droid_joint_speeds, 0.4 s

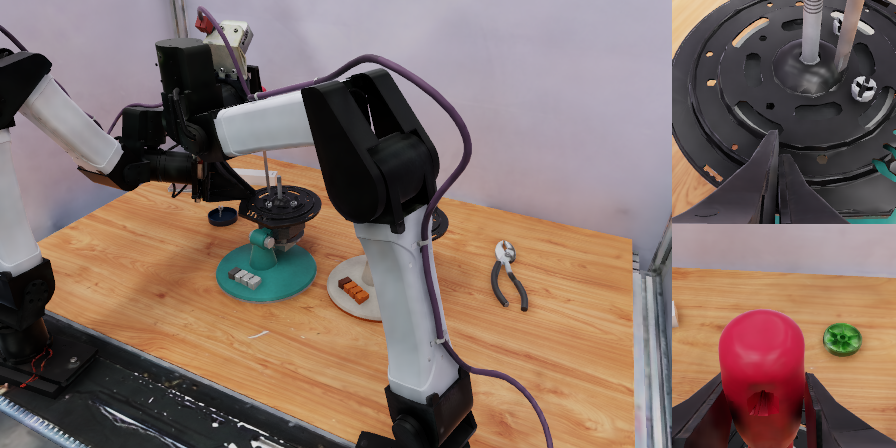R joints 66 108 88 19 70 0, 346 73 312, 100 -7 -2, -7 -100 2, 28. L joints -6 94 38 42 61 15, 360 122 146, 38 -92 -13, -92 -38 -2, 0. Camera -369 -308 585, 81 28 -52, 33 -94 1

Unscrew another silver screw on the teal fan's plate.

[0.00, 0.01, -0.04, 0.08, 0.01, -0.03, 1.00, 0.00, 0.00, 0.00, 0.00, 0.00, 0.00, 1.00]
